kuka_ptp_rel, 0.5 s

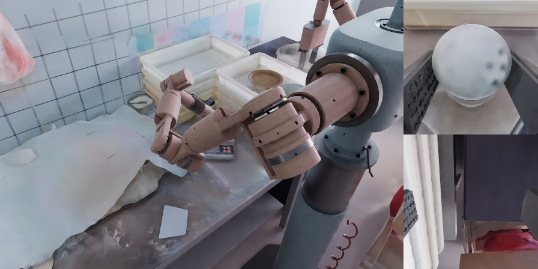R joints -41 58 78 -100 49 138 22, 428 -407 252, 1 1 -100, 4 -100 -1, 82. L joints -131 -81 143 -72 -70 64 53, 512 71 121, -1 -69 -72, -100 1 0, 49. Camera -238 761 898, 59 -48 -65, -63 -77 0

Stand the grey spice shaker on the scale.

L: PTP_REL {A1 0.09, A2 0.01, A3 0.39, A4 -0.27, A5 0.74, A6 -0.33, A7 -0.52}
L: GRIP(65.3)
